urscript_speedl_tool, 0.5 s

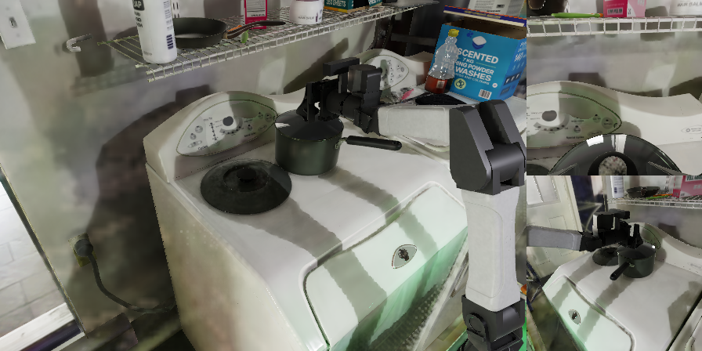R 128 415 889, -55 12 83, 83 0 55, 74. Camera 583, 0 58 81, 100 0 0

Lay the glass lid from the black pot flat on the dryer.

speedl(in_tool([-0.005, 0.000, 0.001, 0.00, 0.00, 0.00]), a=5)
rq_move(0)
